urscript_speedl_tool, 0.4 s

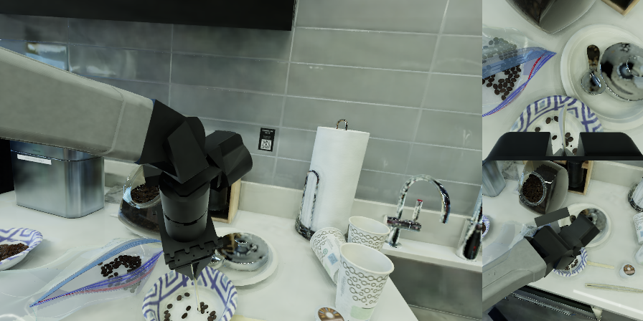R -49 262 335, -7 81 58, 91 -19 38, 2. Camera 342, 2 20 98, 99 -11 0

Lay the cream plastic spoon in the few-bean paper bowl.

speedl(in_tool([-0.030, -0.013, 0.041, 0.01, -0.04, -0.01]), a=5)
rq_move(255)
